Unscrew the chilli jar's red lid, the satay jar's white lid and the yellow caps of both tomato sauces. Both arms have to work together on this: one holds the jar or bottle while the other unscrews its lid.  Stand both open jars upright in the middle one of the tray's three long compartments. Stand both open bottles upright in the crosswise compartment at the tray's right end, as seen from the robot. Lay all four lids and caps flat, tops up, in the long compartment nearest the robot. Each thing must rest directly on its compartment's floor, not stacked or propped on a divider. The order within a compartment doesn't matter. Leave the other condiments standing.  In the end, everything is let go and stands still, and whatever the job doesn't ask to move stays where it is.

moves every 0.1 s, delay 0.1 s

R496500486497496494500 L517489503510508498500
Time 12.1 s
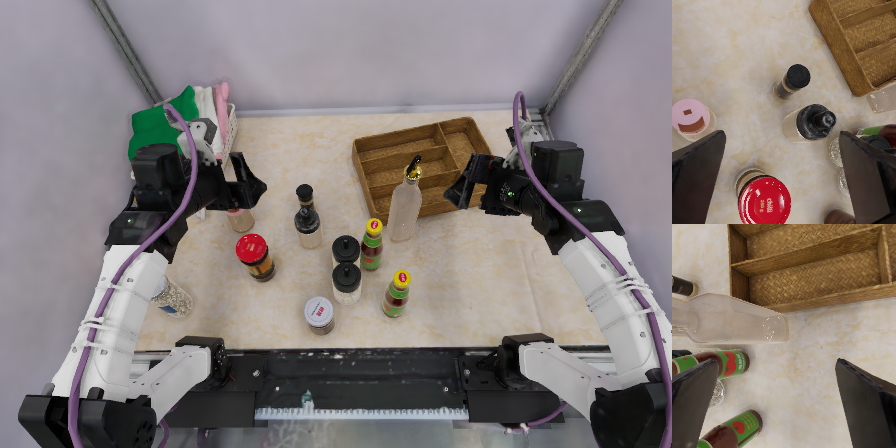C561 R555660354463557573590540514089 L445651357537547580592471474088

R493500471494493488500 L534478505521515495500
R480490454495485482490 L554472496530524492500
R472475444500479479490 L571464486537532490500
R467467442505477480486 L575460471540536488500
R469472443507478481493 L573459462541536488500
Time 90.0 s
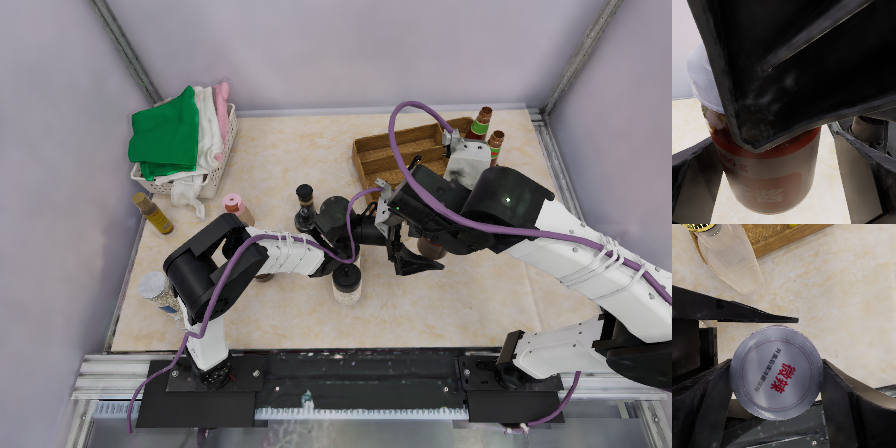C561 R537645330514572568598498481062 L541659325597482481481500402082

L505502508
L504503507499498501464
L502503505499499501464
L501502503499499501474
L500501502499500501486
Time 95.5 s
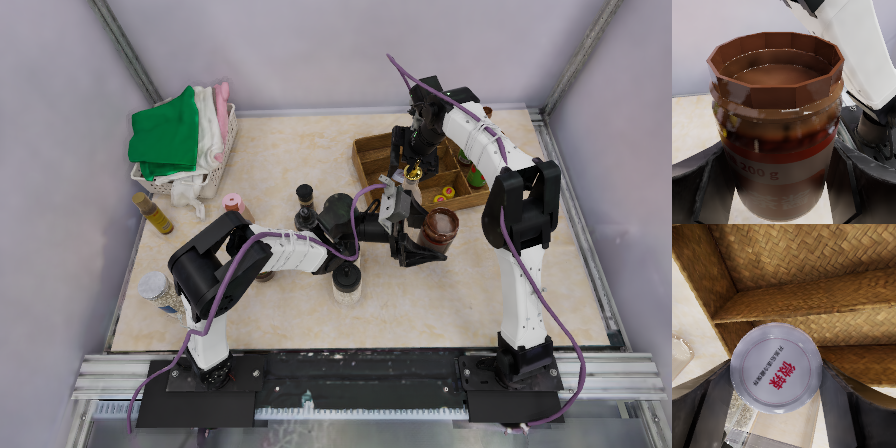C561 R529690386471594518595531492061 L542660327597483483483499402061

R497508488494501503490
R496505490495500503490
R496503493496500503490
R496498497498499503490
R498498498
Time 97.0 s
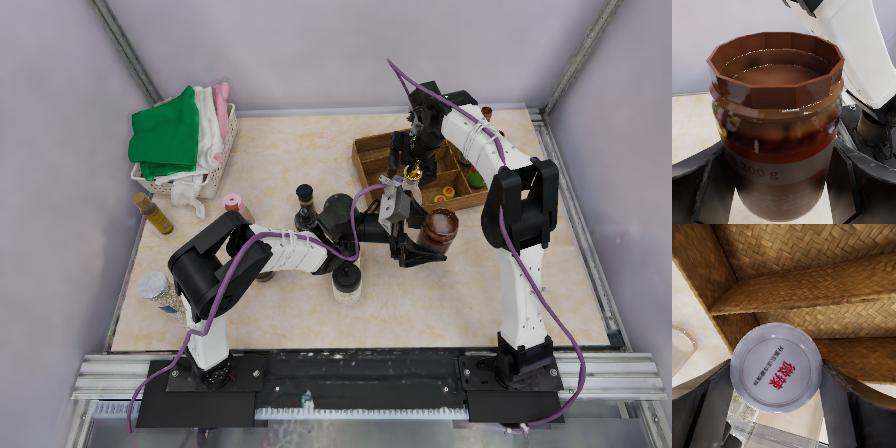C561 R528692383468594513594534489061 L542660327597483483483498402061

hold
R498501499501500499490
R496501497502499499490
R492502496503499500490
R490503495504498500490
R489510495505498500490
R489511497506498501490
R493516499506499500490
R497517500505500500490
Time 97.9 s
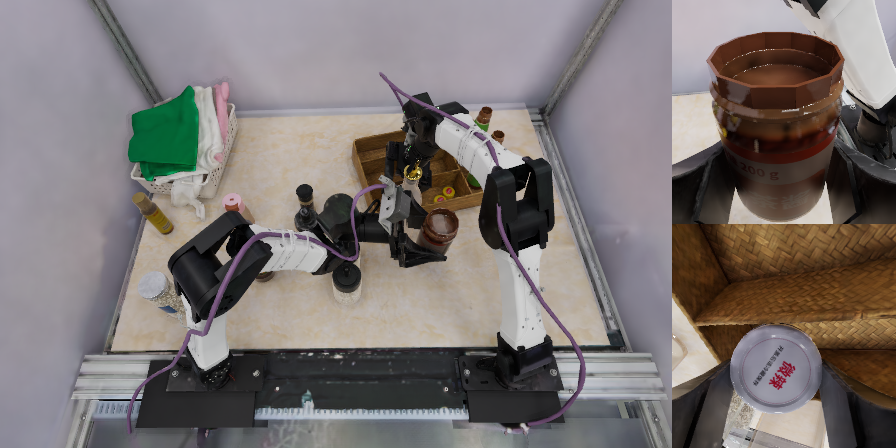C561 R525700380468594510594533491061 L542660327597483483483498402061

R498518500504500500490
R499520497503500500490
R499517498
R499514498
R498506501503500500490
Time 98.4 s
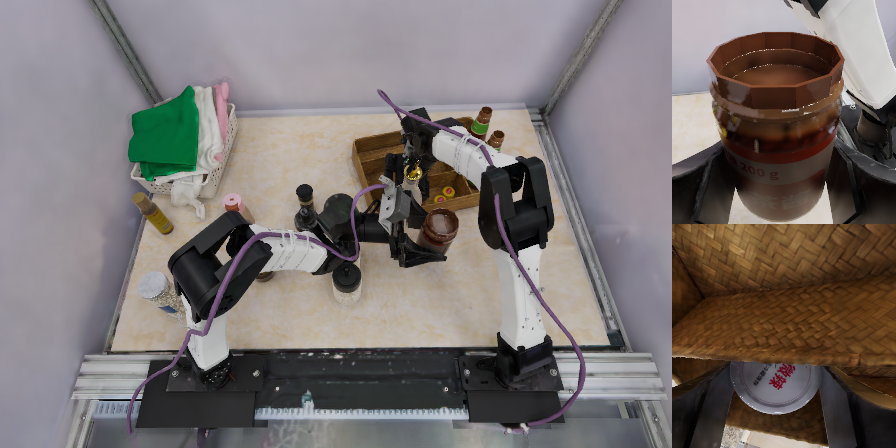C561 R526708379468594510594533491061 L542660327597483483483498402061

R498503501503500500490
R499501499502500499514
R499502498502500499509
R499502497501500499508
R499502497
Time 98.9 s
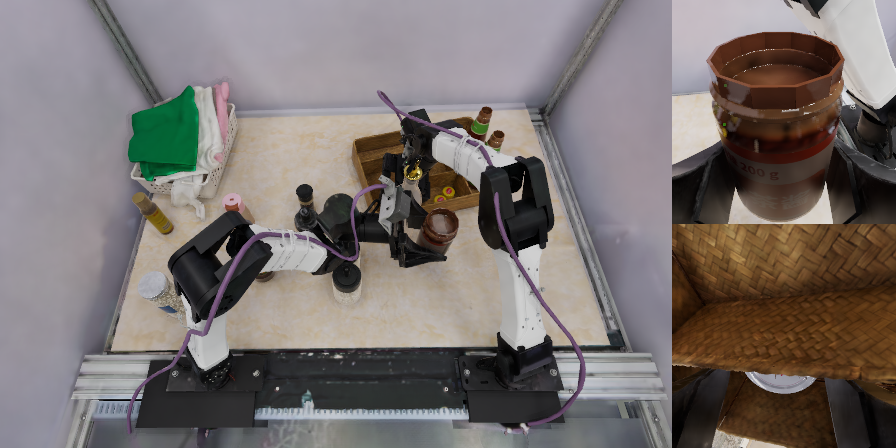C561 R525709380467594512594534492071 L542660327597483483483498402061

R500501497
R499499498
R499496500
R501483497500501499500
R502471493498500499500
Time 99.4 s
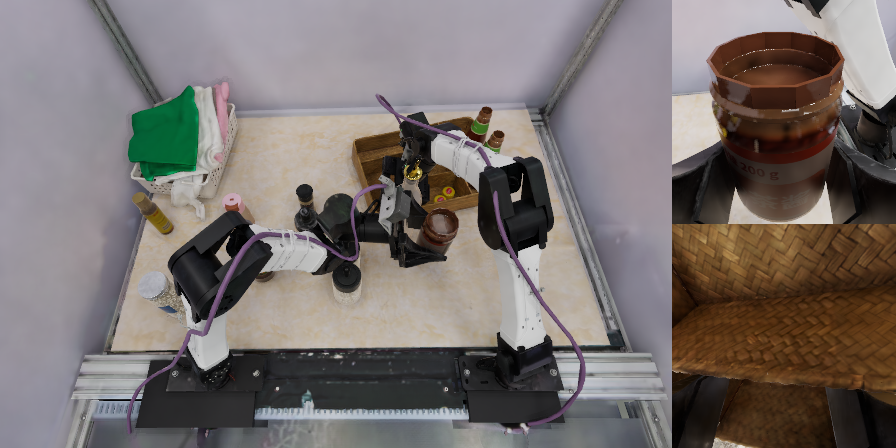C561 R525710379468594511594533492070 L542660327597483483483498402061

R504453489496500498500
R506436486494500498500
R507423494499499499500
R509418499504498500500
R516415504512498501500
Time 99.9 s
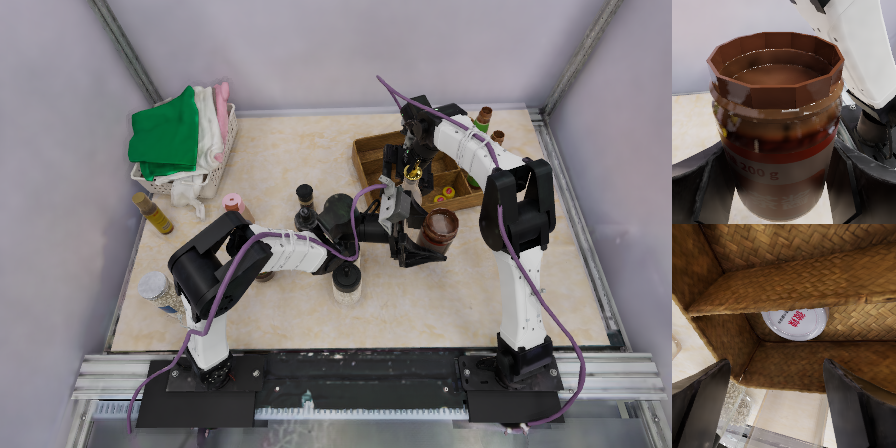C561 R525695379470595510595531492070 L542660327597483483483498402061

R524413507517497501500
R533412505521498501500
R537409505523498500500
R541410499523499499500
R540411494523498498500
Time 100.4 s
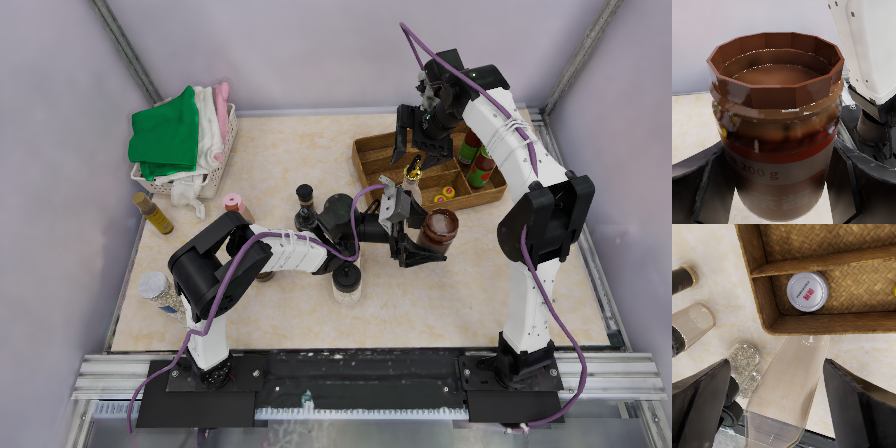C561 R531665381466589530594535502070 L542660327597483483483498402061

R536416483523497497500
R534419475523496496500
R529423463522494495505
R525425456523492494505
R514437445521487493507
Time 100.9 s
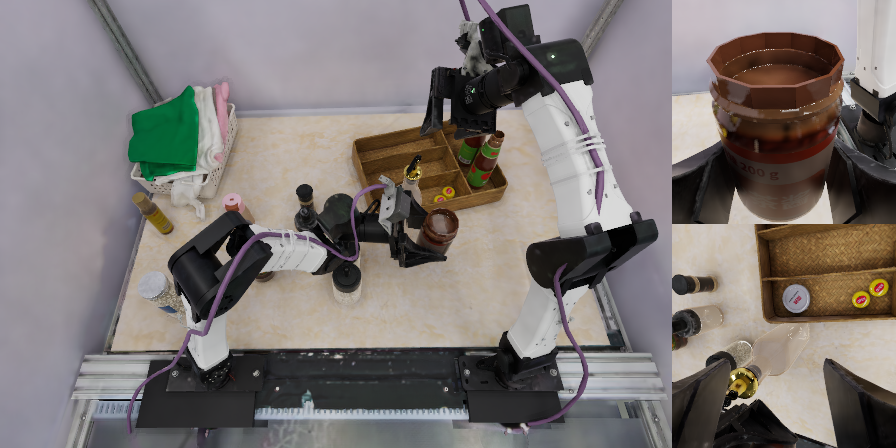C561 R542632372465576554594530518074 L542660327597483483483498402061

R505449437518484491500
R495474430513479489506
R488496427507475487505
R492522430502474483507
R498533435501474482500
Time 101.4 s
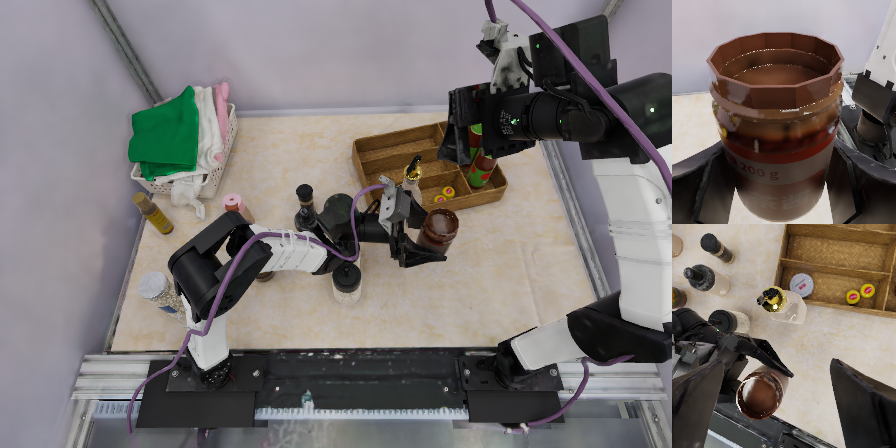C561 R541618346458568560589517543081 L542660327597483483483498402061

R506545442499476481505
R511549448499478482500
R511542462498484486500
R508534474497489490500
R503518491498495495500
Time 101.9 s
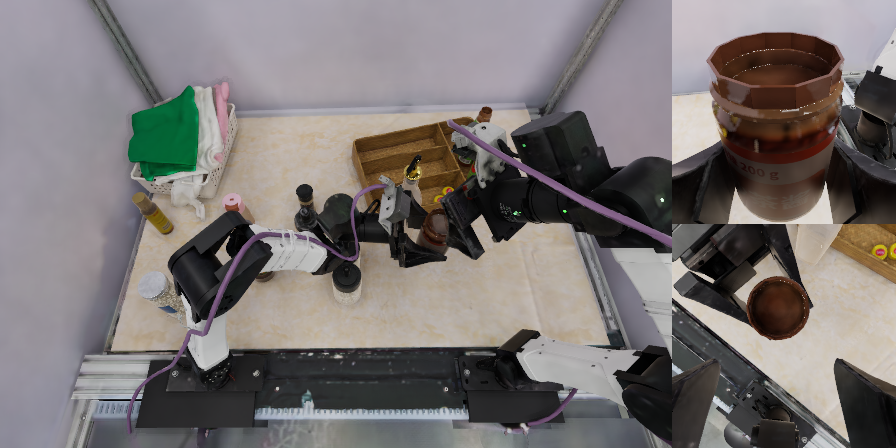C561 R543634321456578545574503567086 L542660327597483483483498402061

R500510500498498497500
R498504505
R498502505
R498502505
R498502505
R498502505
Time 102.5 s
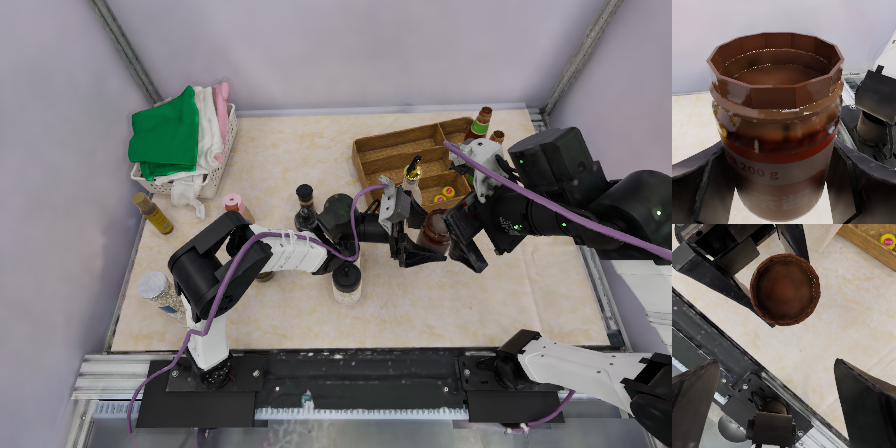C561 R544637319457580542572502569086 L542660327597483483483498402061

R498501505
R499500503
R500498502
R500497501
R500497501
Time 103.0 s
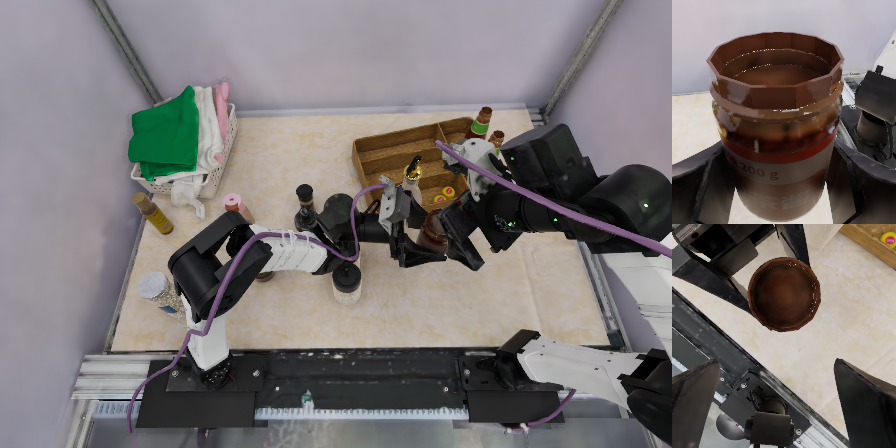C561 R543638320458581541572502570086 L542660327597483483483498402061

R500497500
R500497500
R500497501
R500497501
R500497501
R500497500
R495505507
R490512514
R484522521
R481533525
R480535526498500498496
R480533526
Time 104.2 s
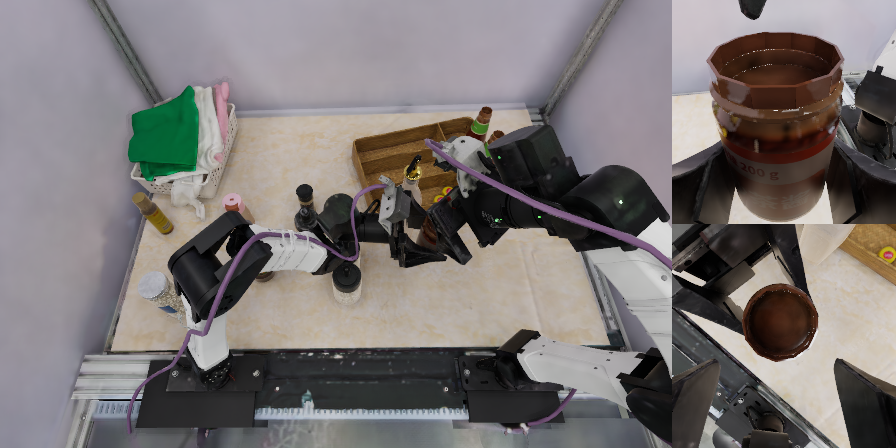C561 R539642325457580542572502570086 L542660327597483483483498402061

R485522519
R491515511
R496509505
R498510501
R500511499
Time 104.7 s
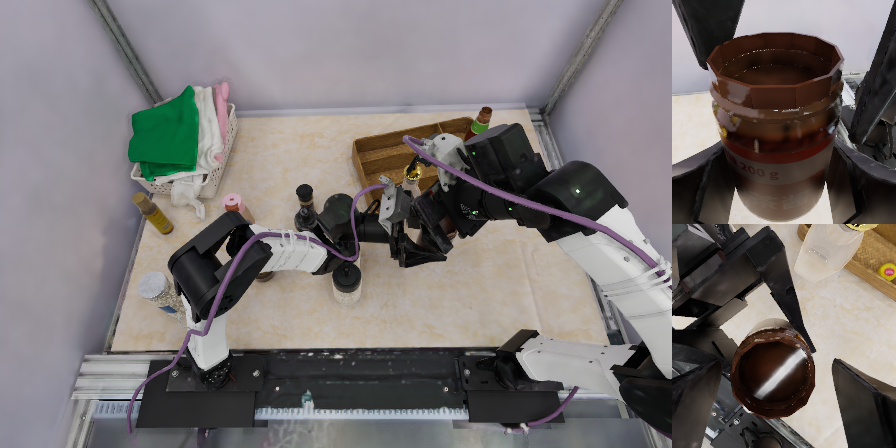C561 R535647331457579544572501570083 L542660327597483483483498402061

R500512498498500498500
R501511498498500498500
R500507499
R499501499499500500460
R499499499500500500460
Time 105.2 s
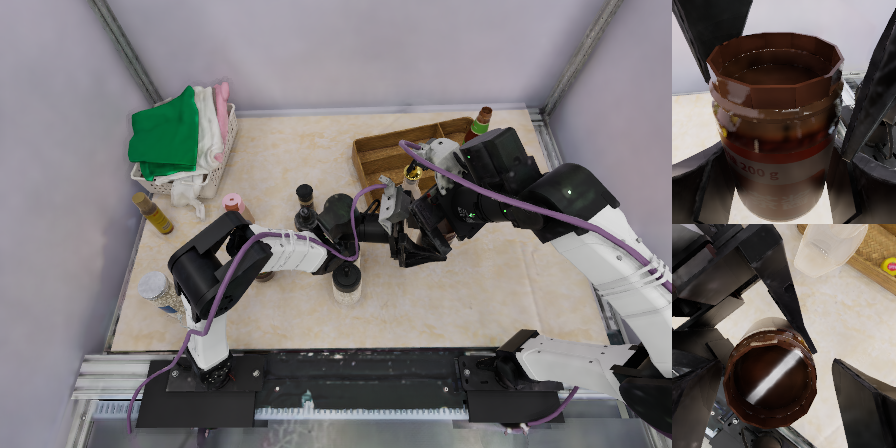C561 R536650331458580542572501569078 L542660327597483483483498402061

R499500499500500500471
R501500501500500499482
R501500501500500499482
R501500501500500499482
L500504499499501502490
L500509499498501503490
L500513499497501505490
L500517498496501506490
L500516498496501505528
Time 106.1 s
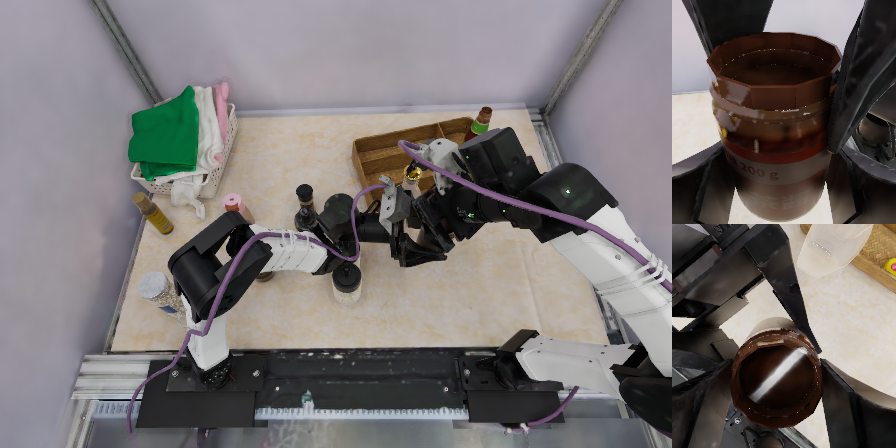C561 R535650330458581541572502569062 L542660327597484484484498401061

R501497500 L500515498496501505528
R501497500 L500514498497501505525
R497493500502499503490 L500518500496501506500
R495492500503499504490 L501523501495500506500
R495492501503499504490 L502525501494500507500
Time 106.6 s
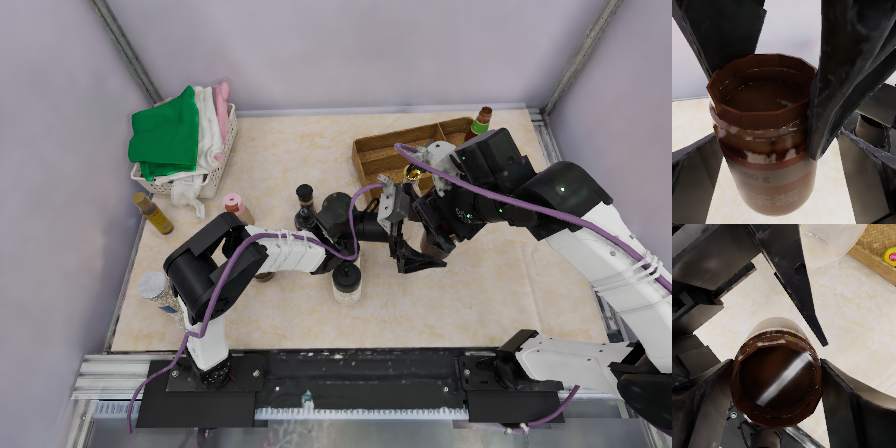C561 R537652330461583541573500569062 L542658326597483482482500402088

R496492501503500504490 L502525502494500507500
R496493501503500504490 L491522502495501506500
R496493501502500504490 L481520502495502505500
R496495501502499503490 L465515503496503504500
R497498501 L453504506498503501500
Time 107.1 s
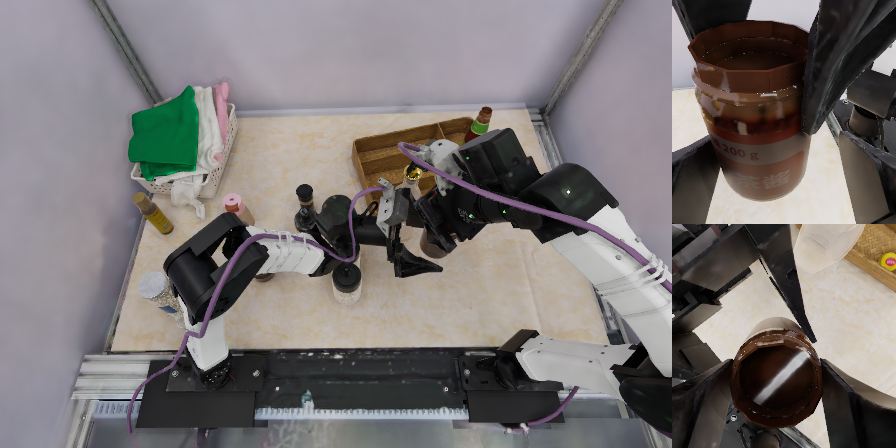C561 R536650330460581542573500569062 L540663325597486481480495402088

R506500513501502502490 L455486509503501496500
R516502524502504502490 L464470509507499491500
R526506547502508502490 L480470506508498491500
R533510567503510500490 L490481503506498494500
R534515580502511500490 L494490503503498497500
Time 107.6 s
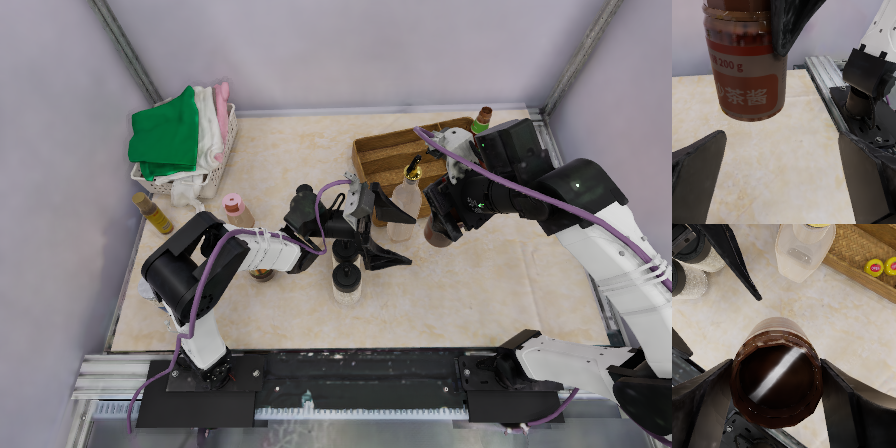C561 R543650340461579548579501562062 L527661329597485482481497402088

R533514586502511500490 L496494503
R532509586504513501490 L496494504
R533506585504516501490 L496494504
R528509585504517501490 L496494504
R524514585502519501490 L496494503
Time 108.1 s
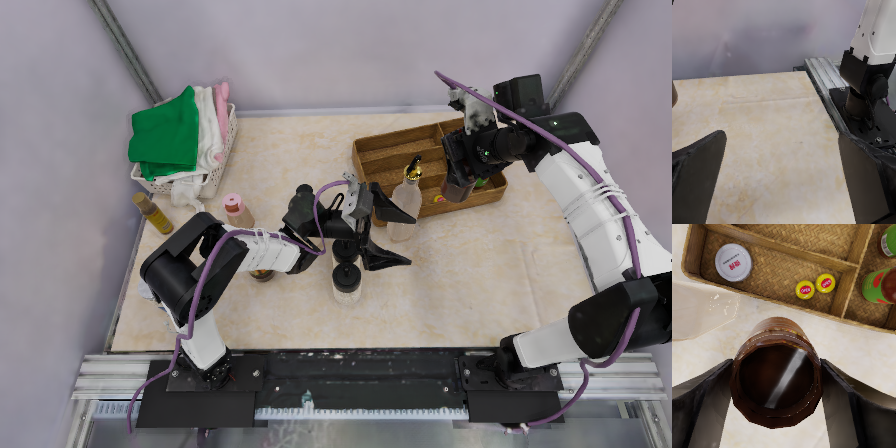C561 R555657369471579553588500547062 L527661329597485482481497402088

R515522583501520501490 L497494502
R508526580500521501490 L498496502
R497526574501520501490 L499498502
R489524569502518501490
R488525548500512500490 L501502501
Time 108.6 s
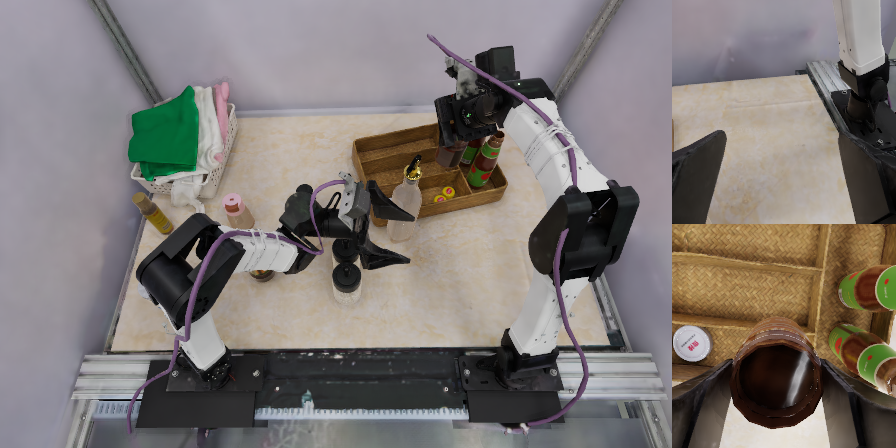C561 R557669402483580558596501527062 L526659329597483482482499402088

R487528529498506499490 L501502501
R494519511497504499490 L501502501
R502510504498504499490
R506500504500504499490
R506496503501504499490
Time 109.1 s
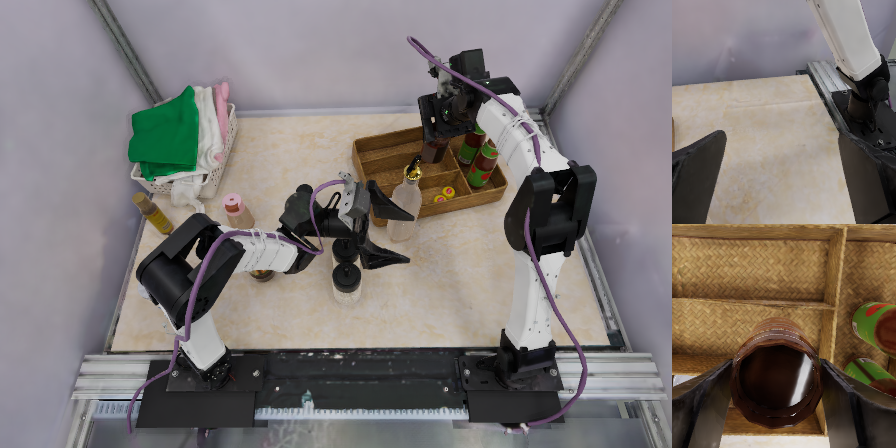C561 R551677408483581556597502526062 L526659329597483483482499402088

R506496503501503499490
R506497503500504499490
R506497503500503499490
R505499501
R505505498
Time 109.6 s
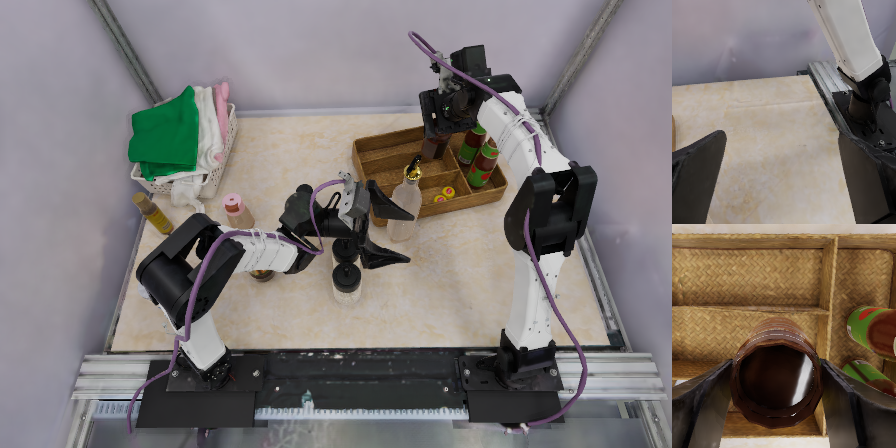C561 R552673410484579559597501524062 L526659329597483483483499402088

R504509496497501499490
R502509496497500499490
R501506497
R500505497
R500504498
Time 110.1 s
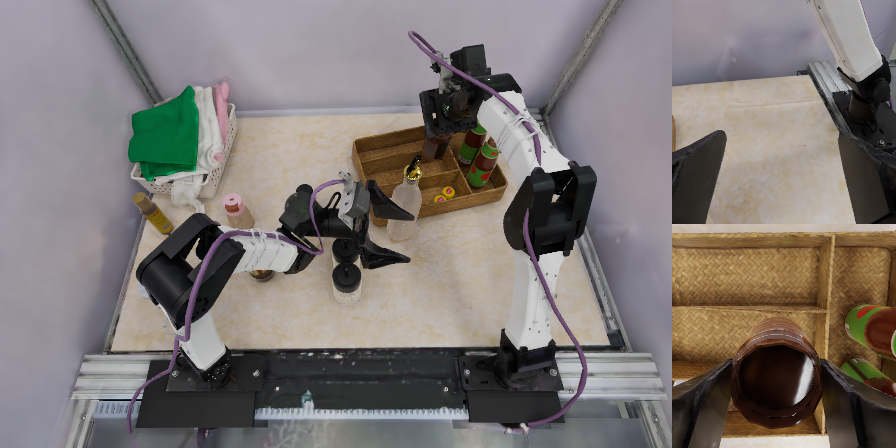C561 R552675410485580558597501523062 L526659329597483483483499402088

R500504498
R500503498
R500503498
R500503499
R500503499
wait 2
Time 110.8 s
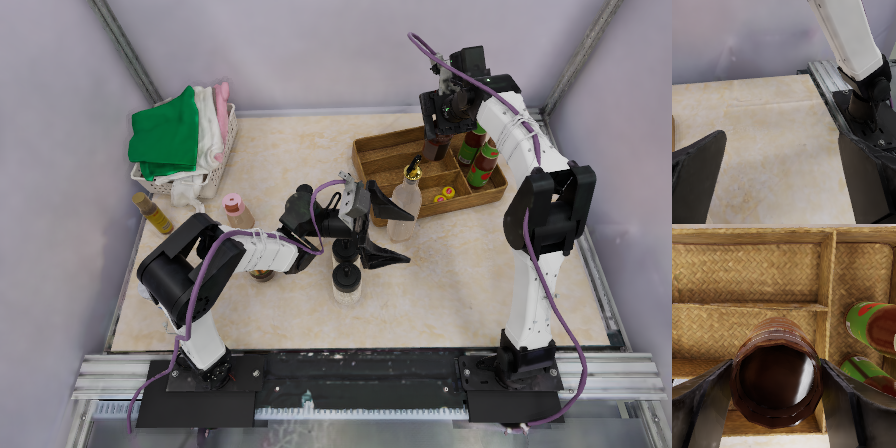C561 R552676409486581557597501523062 L526659329597483483483499402088

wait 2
R500498501
R500498501
R500498501
R500498501
R500498501
R500501500
R500504500
R500507500
R500506500
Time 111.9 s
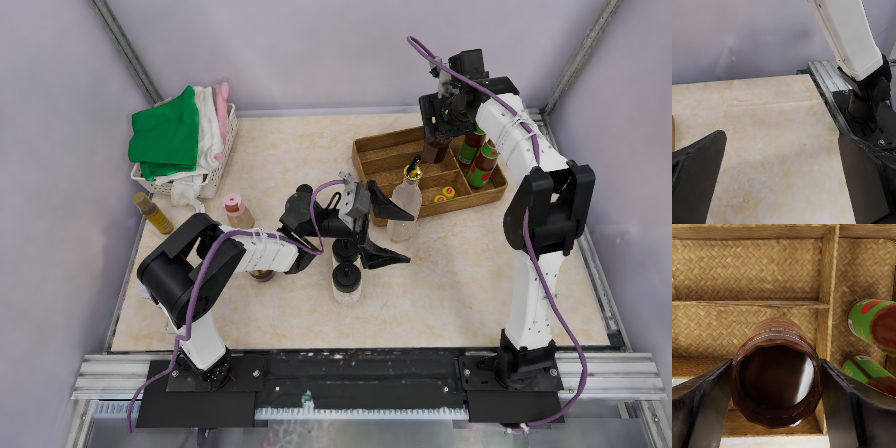C561 R552679408486582555597501523062 L526659329597483483483499402088

R500500501
R500494502503500501490
R500490503504500501490
R500488503504500501490
R500488503504500501490
